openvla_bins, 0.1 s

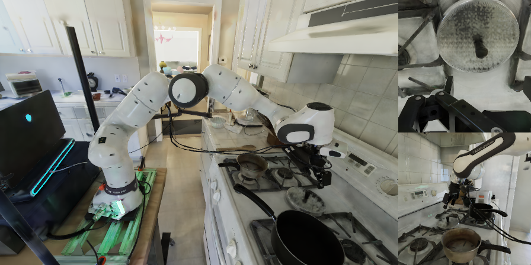R 483 202 686, 28 84 46, -6 -47 88, 85. Camera 614, 3 -88 -47

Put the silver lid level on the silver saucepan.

130 134 131 126 127 129 251
